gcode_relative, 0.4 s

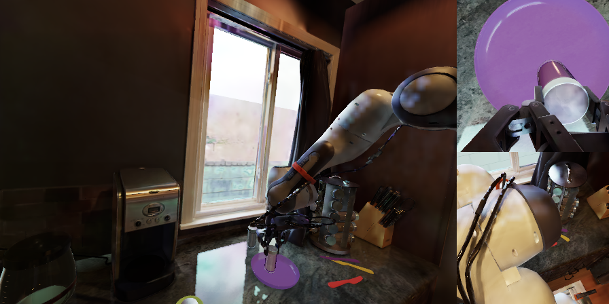R 525 54 78, -1 0 -100, 24 97 0, 45. Camera 41 577 528, 86 -51 -10, -50 -86 8

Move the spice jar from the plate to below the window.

G91 G1 X0.0 Y0.5 Z37.1 A0.0 B-0.1 C0.0 S4.7
